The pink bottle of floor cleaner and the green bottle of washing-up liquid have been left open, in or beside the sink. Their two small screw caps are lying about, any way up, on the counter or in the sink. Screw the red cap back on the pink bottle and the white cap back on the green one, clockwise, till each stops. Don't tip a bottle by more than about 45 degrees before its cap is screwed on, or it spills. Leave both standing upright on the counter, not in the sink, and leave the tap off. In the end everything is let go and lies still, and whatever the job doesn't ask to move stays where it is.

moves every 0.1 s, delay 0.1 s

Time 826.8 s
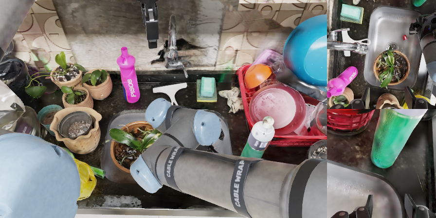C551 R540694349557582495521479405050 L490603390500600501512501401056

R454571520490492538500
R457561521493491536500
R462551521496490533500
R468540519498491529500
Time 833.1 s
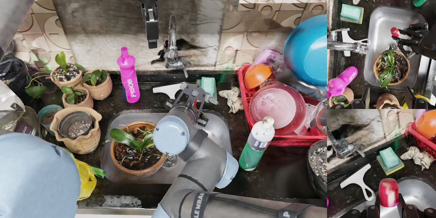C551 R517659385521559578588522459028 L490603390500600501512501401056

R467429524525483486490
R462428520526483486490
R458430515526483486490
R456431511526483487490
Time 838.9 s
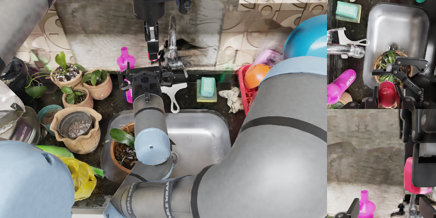C551 R477632404489510599599499511087 L490614390500600501510501401028

R458586545485500499500
R462595546484501499500
R471584537486502499500
R479564528489502500500
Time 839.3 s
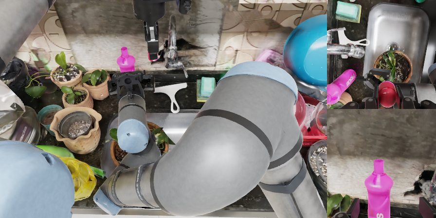C551 R467652414489521597599499511087 L490614390500600501510501401028

R487543518493501500500
R493524510496501500500
R496512505
R498506502
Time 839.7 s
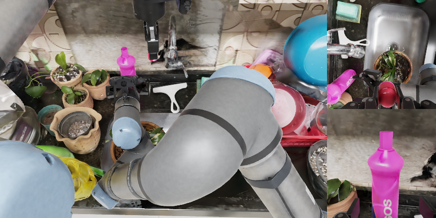C551 R464664419490528595600500510087 L490614390500600501510501401028

R499503501
hold
hold
hold
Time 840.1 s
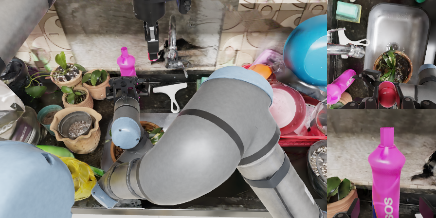C551 R463665420491529595600500510087 L490614390500600501510501401028

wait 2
R497501516
R494504547498500500500
R493505562
R495505555
R497503540
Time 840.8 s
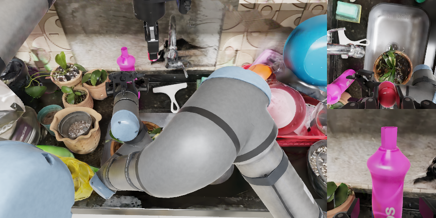C551 R462666430491530595600500509087 L490614390500600501510501401028

R499502523
R499501511
R500501505
R500501502
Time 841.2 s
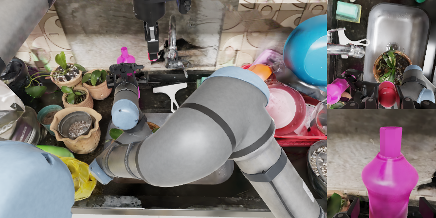C551 R462666436491531595600500510087 L490614390500600501510501401028

hold
hold
hold
hold
R500500500500500500460
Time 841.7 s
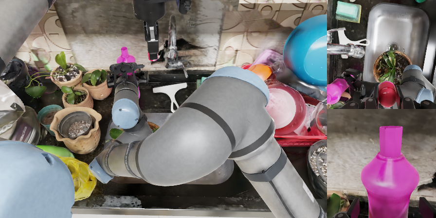C551 R462666436491531595600500510087 L490614390500600501510501401028

R500500500500500500460
R500500500500500500460
hold
R500500500500500500460
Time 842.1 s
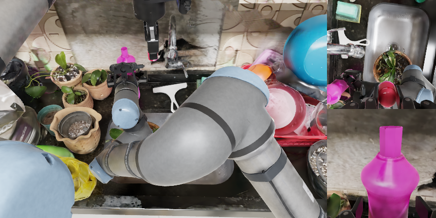C551 R462666436491531595600500510072 L490614390500600501510501401028

R500500500500500500460
R500500500500500500460
R500500500500500500460
R500500500500500500460 L495503510500496500490
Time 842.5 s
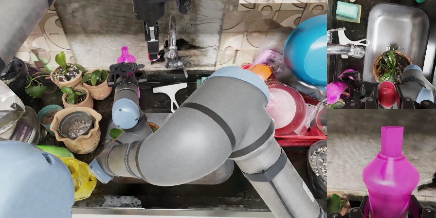C551 R462666436491531595600500510063 L490614390500600501510501401028

L481511535500486500490
L460523568499472500490
L436537598499458500490
L443533585499464500490
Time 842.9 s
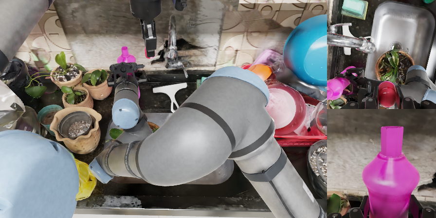C551 R462666436491531595600500510063 L486616397500600501520501402028

L430540593499459500490
L426542588499460500490
L433538576500464500490
L449529555500474500490
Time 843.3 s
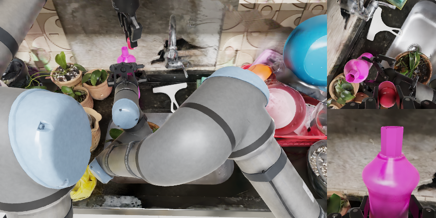C551 R462666436491531595600500510063 L470625419500600500552500414028

L467519534500483500490
L482511519500491500490
L491506510500496500490
L495503505
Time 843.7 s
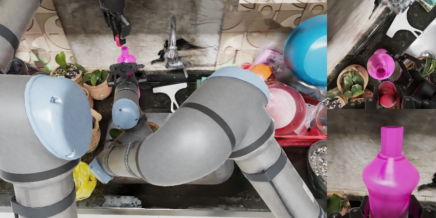C551 R462666436491531595600500510063 L460631429500600500566500425028

L498502503
L499501502
hold
hold
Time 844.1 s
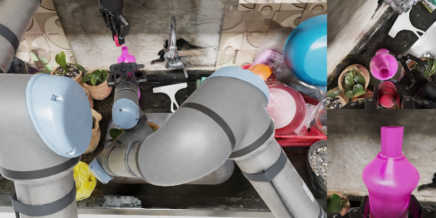C551 R462666436491531595600500510063 L460631430500600500567500425028

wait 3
L502503501
L504506503
L505509505
L506511506
L507512507
L507513507
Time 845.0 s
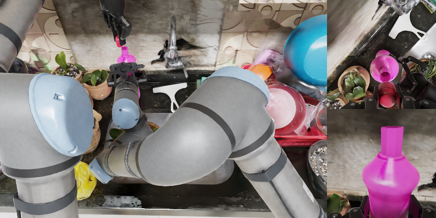C551 R462666436491531595600500510063 L460633432500600500566500425028

L507512507
L505513505
L504513504
L502513502
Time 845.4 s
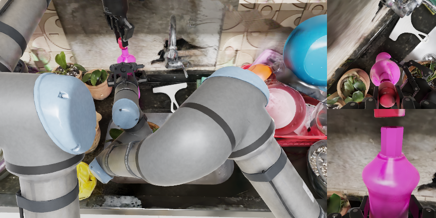C551 R462666436491531595600500510063 L462636433500600500566500425028

L501513500
L501513500
L501512499
L500510500
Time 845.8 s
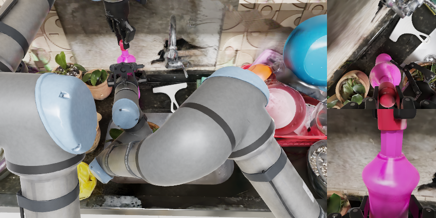C551 R462666436491531595600500510063 L462639433500600500566500425028

L500509500
L500508500
L500507500
L500506500
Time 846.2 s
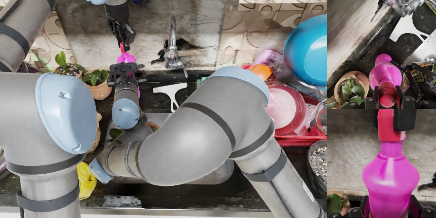C551 R462666436491531595600500510063 L462641433500600500566500425028

L500506500
L500505500
L499505500
L499505500
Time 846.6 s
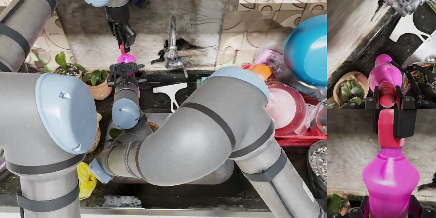C551 R462666436491531595600500510063 L462642433500600500566500425028

L499504499
L499504499
L500504499
L499504499
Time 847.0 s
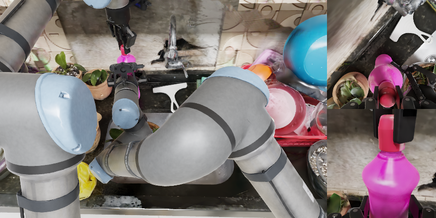C551 R461666436491531595600500510063 L462643433500600500566500425028

L500505499
L499505499
L499506499
L500500500
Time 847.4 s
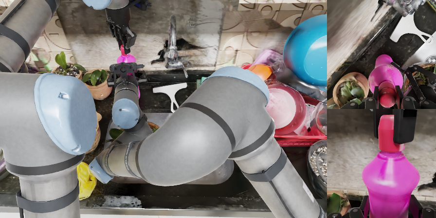C551 R461666436491531595600500510063 L462644433500600500566500425028

hold
hold
hold
hold
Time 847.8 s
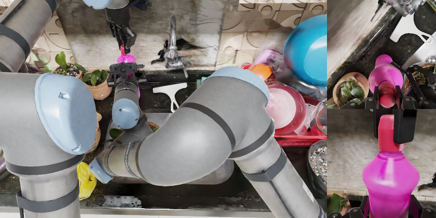C551 R461666436491531595600500510063 L462643434500600500566500425028

L500501500500504500490
L500503500500508500490
L500503500500520500490
L500504500500530500490
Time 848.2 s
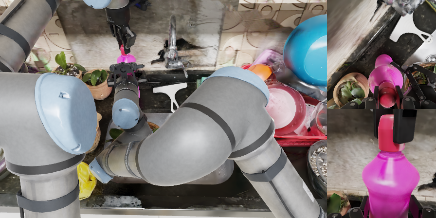C551 R461666436491531595600500510062 L462644434500600500564500423028

L500503500500539500490
L500503500500544500490
L500503500500547500490
L500503500500549500490
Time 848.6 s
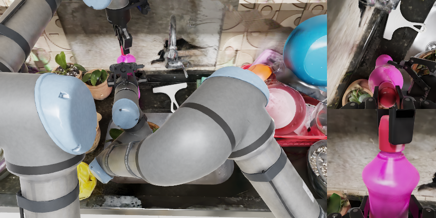C551 R461666436491531595600500510062 L462644434500600500539500408028

L499503500500549500490
L499503500500550500490
L499503500500550500490
L499503500500550500490
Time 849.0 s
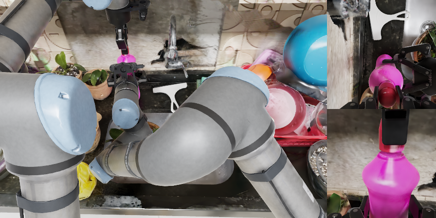C551 R462666436491531595600500510062 L463644433500600500499500400029

L499503500500549500490
L499503500500549500490
L499503500500549500490
L499502500500550501490
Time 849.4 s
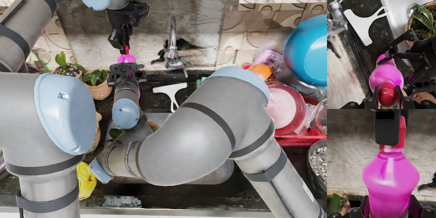C551 R462666436491531595600500510062 L463644433500600501458501409028

L499502500500550501490
L499502500500550501490
L499502500500550501490
L499503500500549500490
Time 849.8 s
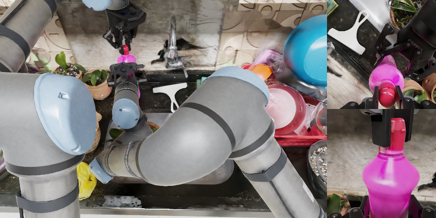C551 R462666436491531595600500510062 L462644433500600501422500438028

L499503500500549500490
L500500500500500500490
L500500500500500500490
L500499500500491500490
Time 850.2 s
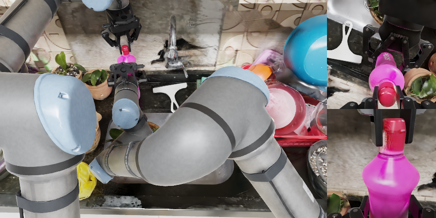C551 R462666436491531595600500510062 L462644434500600501408500462029

L500499500500492500490
L500500499500495500490
L500501499
L500501499500509500490
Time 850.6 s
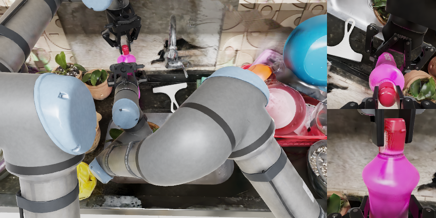C551 R462666436491531595600500510062 L462644434500600501410500456029

L500501499500520500490
L500501499500520500490
L500500500500516500490
L500500500500510500490
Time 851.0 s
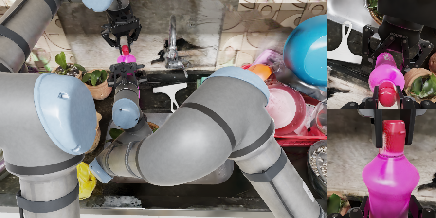C551 R462666436491531595600500510062 L462645434500600501406500466029

L500499500500505500490
hold
L500500500500505500490
L500502500499509500490
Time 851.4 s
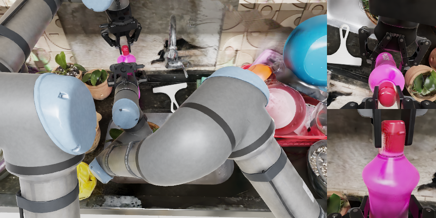C551 R462666436491531595600500510062 L462645434500600501404500472029

L500502500499520500490
L500503500499530500490
L500503500499538500490
L500504499500544500490
